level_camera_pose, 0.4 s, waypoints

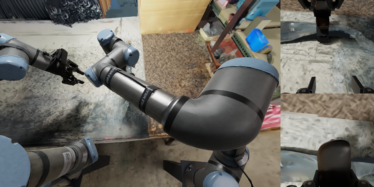R -92 631 441, 17 99 2, 15 0 -99, 49. L -327 547 378, 55 83 9, 16 0 -99, 61. Camera 761, 0 89 45, 100 0 0
R477658360517599502515500401049 L418637344555583509516500401061

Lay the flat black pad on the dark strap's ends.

R477664360517598503515500401009 L418637344555583509516500401062
